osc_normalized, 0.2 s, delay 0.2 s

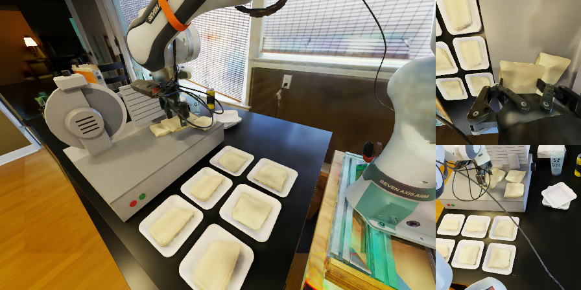R 662 156 179, 0 -1 -100, 99 -11 0, 84. Camera 198 494 473, 50 -63 -59, -80 -60 -4

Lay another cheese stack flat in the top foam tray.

[0.000, 0.000, 0.000, 0.000, 0.000, 0.000, -0.89]
